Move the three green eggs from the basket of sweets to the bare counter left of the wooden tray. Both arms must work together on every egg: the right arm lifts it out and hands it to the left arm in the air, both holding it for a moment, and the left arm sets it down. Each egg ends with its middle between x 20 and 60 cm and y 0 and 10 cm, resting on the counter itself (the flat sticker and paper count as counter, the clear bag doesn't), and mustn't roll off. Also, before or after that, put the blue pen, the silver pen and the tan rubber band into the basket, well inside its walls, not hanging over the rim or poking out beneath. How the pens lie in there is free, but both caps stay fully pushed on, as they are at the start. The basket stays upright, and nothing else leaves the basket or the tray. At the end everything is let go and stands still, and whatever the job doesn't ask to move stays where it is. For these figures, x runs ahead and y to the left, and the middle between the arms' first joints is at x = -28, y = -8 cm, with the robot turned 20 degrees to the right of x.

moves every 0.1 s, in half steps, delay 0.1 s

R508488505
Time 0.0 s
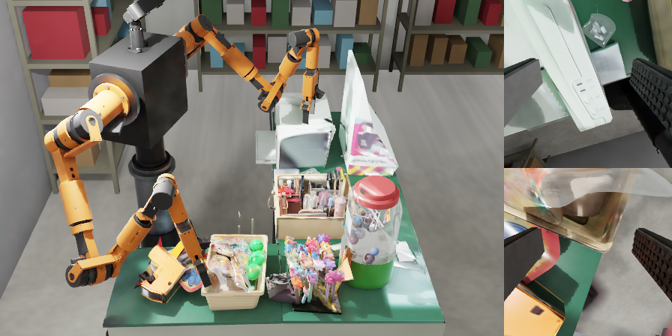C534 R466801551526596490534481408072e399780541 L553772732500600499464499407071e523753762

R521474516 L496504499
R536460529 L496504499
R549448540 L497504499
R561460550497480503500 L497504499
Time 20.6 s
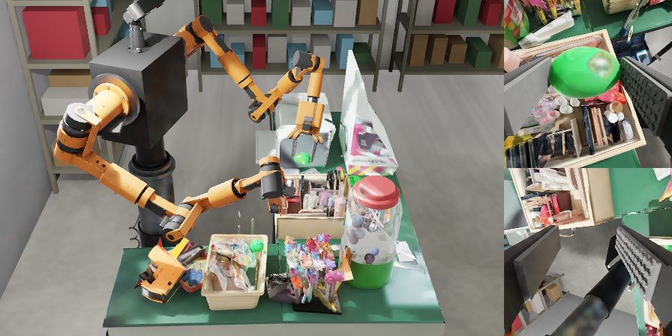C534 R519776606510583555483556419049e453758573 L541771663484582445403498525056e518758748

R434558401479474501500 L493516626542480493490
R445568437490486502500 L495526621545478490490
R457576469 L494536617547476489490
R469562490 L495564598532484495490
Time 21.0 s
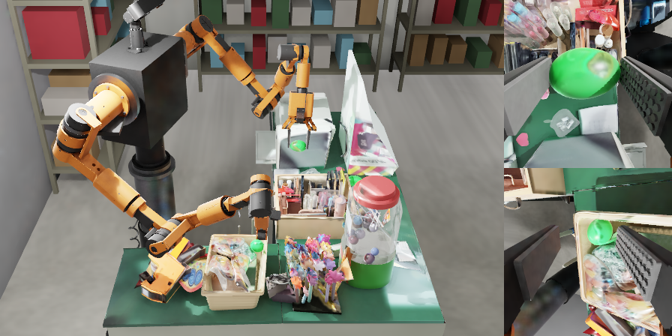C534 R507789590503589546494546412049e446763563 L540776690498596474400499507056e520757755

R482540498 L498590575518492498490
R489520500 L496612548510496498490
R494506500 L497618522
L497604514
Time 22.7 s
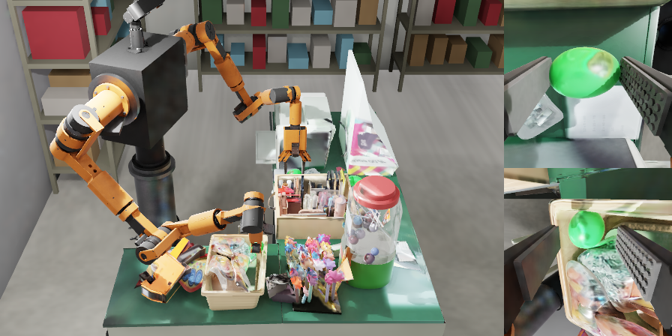C534 R504804593503588547495547412049e438772566 L540820705502599486400502500056e504775774

R499534520 L498530501
R499518509498500501480 L498514501500498500514
R499506503498500501480 L500504500500498500512
R500500500500500500486 L500502500500500500510
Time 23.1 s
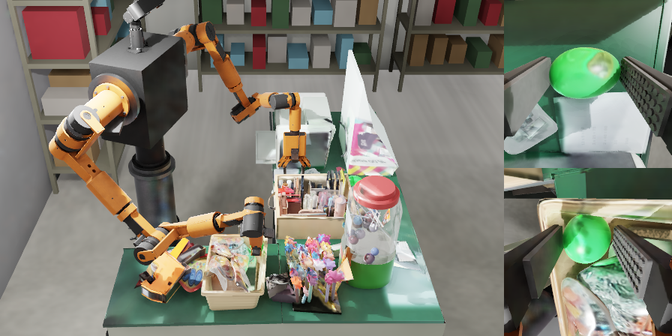C534 R504810597503589546495546412043e436775568 L540825705502599486400502500061e502776775

R500500500500500500489
R500500500500500500489
R500500500500500500489
hold
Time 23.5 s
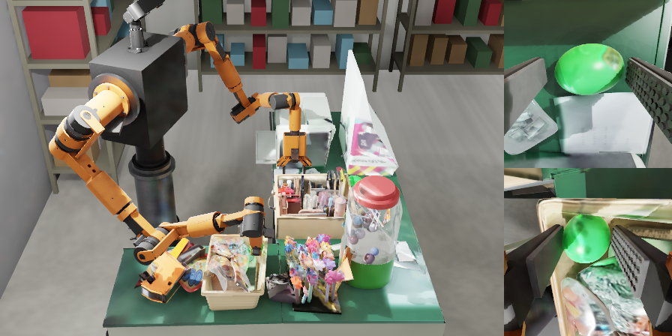C534 R504810597503589546495546411042e436775568 L540825705502599486400502500066e502776775

hold
R501486496 L501484502
R502470493 L502466506
R505444490 L499440504
R505424485 L497418503
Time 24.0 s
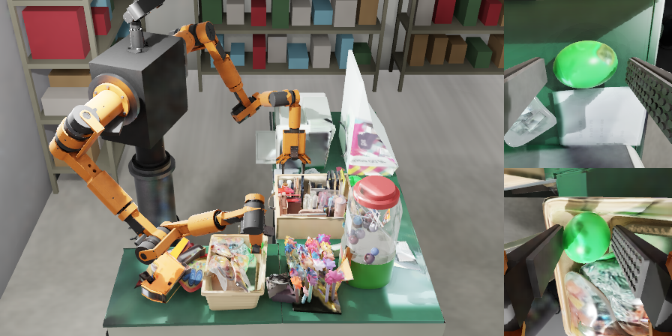C534 R503806596502589546494546411042e438773568 L539821706501599487400501500066e503775774

R517410505 L496398499
R529398526 L495384498
R542410557 L498380484
R552430579 L499380473
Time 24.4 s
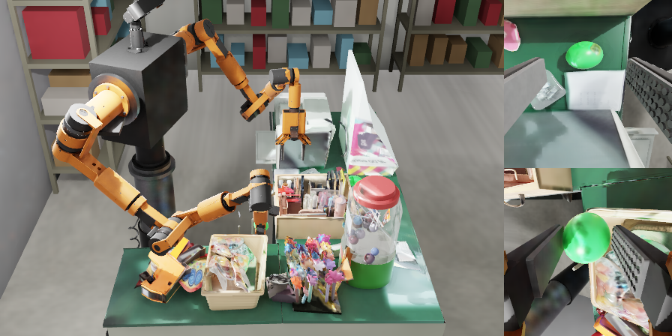C534 R508786599503589546494546411042e448764569 L538799706501599487400501500066e511768768

R561454591510508498490 L502402452484506504500
R565470598519518495490 L508424435470512505500
R566482599521518494490 L512444428458514507500
R567488597519518495490 L512458421450518508500
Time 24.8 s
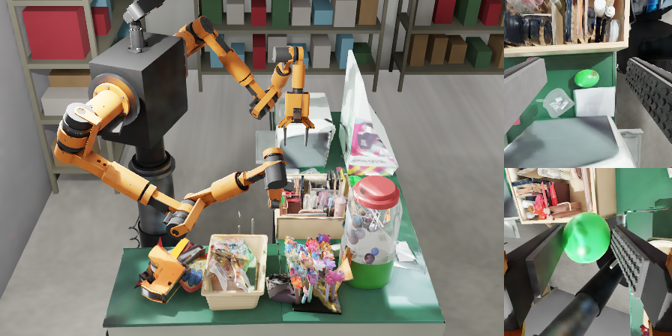C534 R521777618509584553488554417042e456757580 L539779695497596472400499505066e518760759

R566488595518518496490 L515470412448518510495
R565488596519516495490 L516476403447518511495
R555490582518514496490 L517476400447516511493
R546492568514512497490 L516478403449516512500
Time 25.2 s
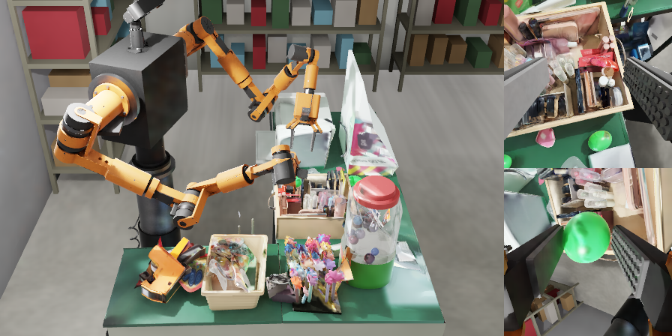C534 R536775638519576562479565427042e457756592 L543772675485577438402498521062e514764758

R532494548508508499490 L514480416457514509500
R520496531506504500490 L511486430465512509500
R509498514e501502491 L508488450474508505500
R503498503e500504483 L505490466482504504500
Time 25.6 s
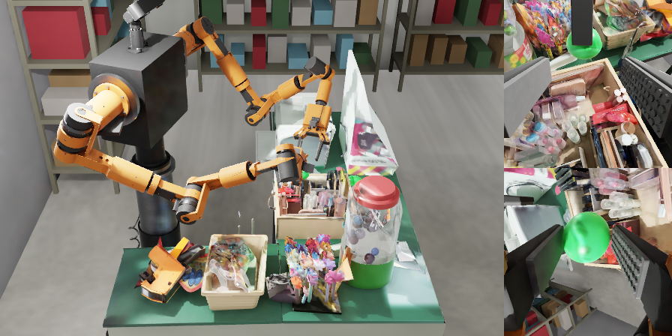C534 R542774647523571566476570433042e457756597 L545769659473554420405500532059e511767752

L503496484492502501500
L501498496
hold
hold
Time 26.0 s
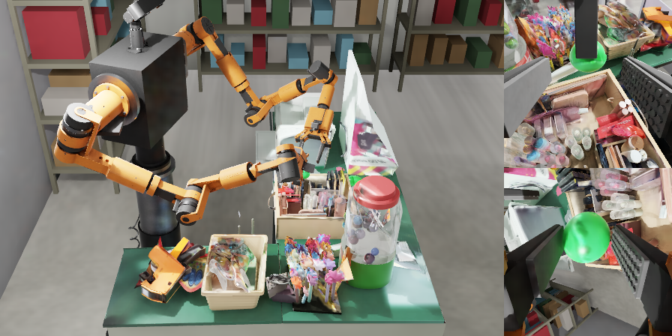C534 R542774647523571566476570433042e457756595 L546768656472550418406501533059e510767751

hold
L495506491
L491512482
L487516469
L481522460
L484522463
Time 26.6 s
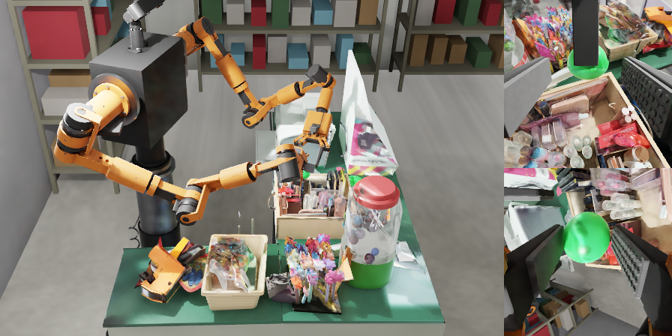C534 R542774647523571566476570433042e457756595 L544770651472549418406501533059e508768748

L490518472
L492512477
L494510483
L497506491500500500474
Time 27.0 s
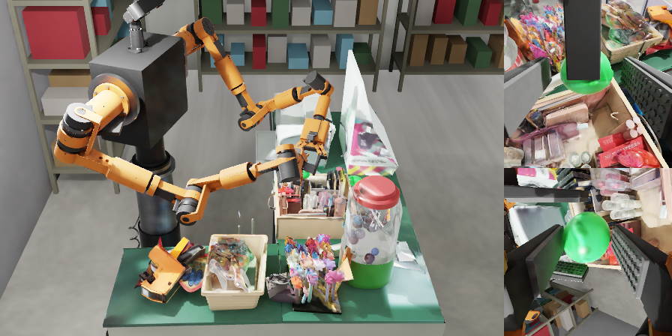C534 R542774647523571566476570433042e457756595 L542774645472549418406501533059e506770745

L499502498500500500474
L500500500500500500483
L500500500500500500494
L500500500500500500493
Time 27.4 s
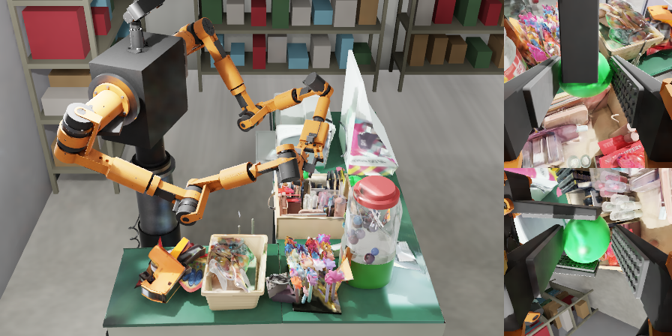C534 R542774647524571566476570433042e457756595 L541774644472549418406501533040e506770744

L500500500500500500493
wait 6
R500502500
R500500500500500500514
R500498500500500500510
R499498498500500500507
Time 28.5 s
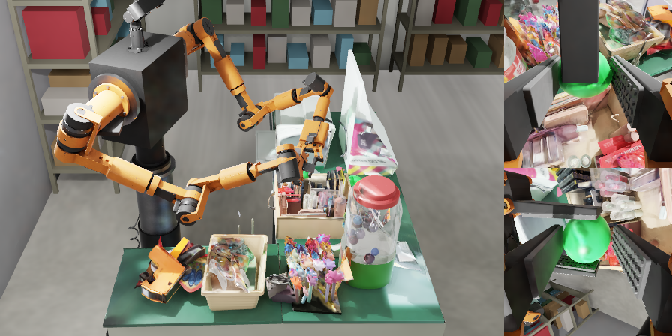C534 R542774647524571566475570433046e457756594 L541774644472549418406501533040e506770744

R499496496e500502483
R495486485e501500474
R490476474
R481464458497500499500
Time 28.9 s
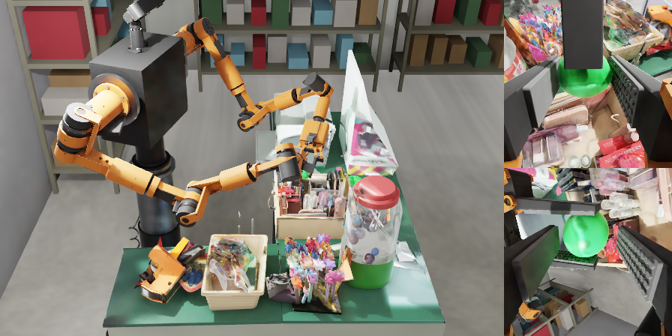C534 R541772645523572566475570433050e457756591 L541774644472549418406501533040e506770744

R471456443499498496500
R470478451494478483500 L505490513
R468502465490458472500 L510480526
R463514469491454469494 L522480549510498498490
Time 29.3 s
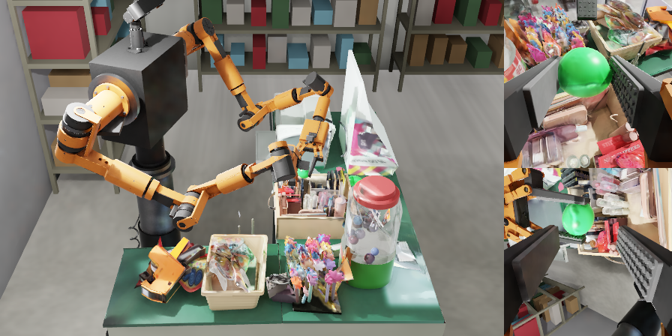C534 R535766635522571566491569429050e457755585 L541773645471549418406501534040e507769745

R461520468491454469494 L530484566520494497490
R459524468489454470492 L543496584538488493504
R459524470489456470500 L554508597552484490500
R459524470490454467495 L559510604555484488490
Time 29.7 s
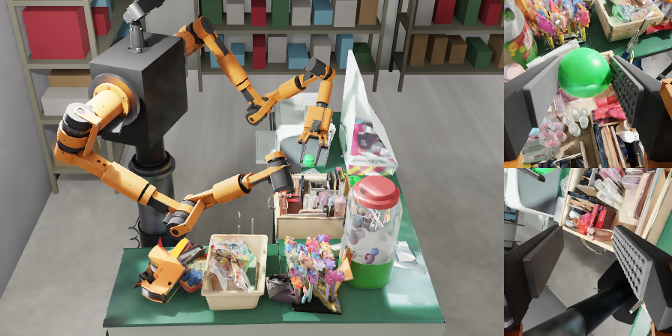C534 R527770629515572568533561428043e455758577 L548772661478566429404497527040e514763751

R459524470491454469500 L557512605553484489490
R459524468489456470494 L556508603553482489504
R459524468488454468500 L557510605557482488500
R459524468488454468494 L553520593557484488490
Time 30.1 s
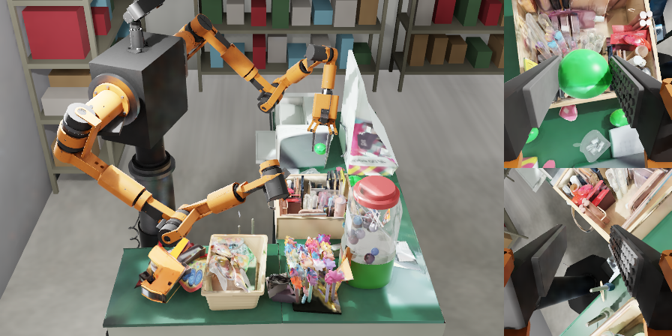C534 R518774622509574566570542443037e451761570 L560775683492591460401496512040e524750756

R459524468489456470500 L549530582553484489490
R459524470489454470495e481514482 L546554573538488493504
R462524471489454470500e481514483 L541576562522492496500
R465524474491454469494 L532604542510496498490
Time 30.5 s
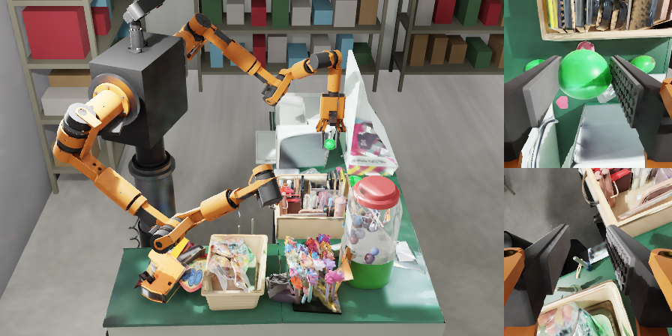C534 R509780616505578562594518471031e447764564 L571783700501600492400501501040e529742756

R469524479491456469500 L523618522
R469542484493474481500 L516610514502498499504
R466560489495490493500 L512592510
R477550496 L508564505501500502490
